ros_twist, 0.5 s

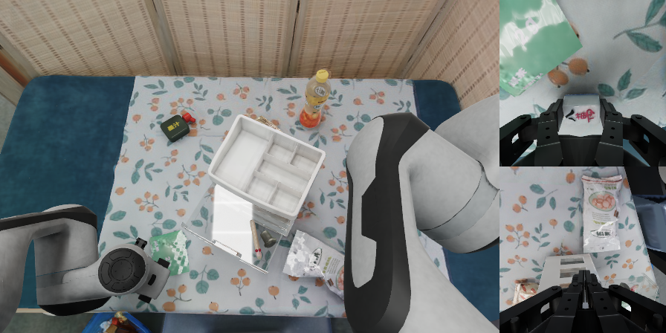R 359 -253 264, 0 27 -96, -86 49 13, 1. L 302 269 26, 15 32 -94, -90 44 1, 42. Camera 189 -43 869, 40 -1 -92, -5 -100 -1

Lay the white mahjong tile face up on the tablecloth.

right_twist: {linear: {x: 0.000, y: 0.000, z: 0.000}, angular: {x: 0.00, y: 0.00, z: 0.00}}
right_gripper: {position: 0.000}
left_twist: {linear: {x: 0.000, y: -0.001, z: 0.000}, angular: {x: 0.00, y: 0.00, z: 0.00}}
left_gripper: {position: 0.002}
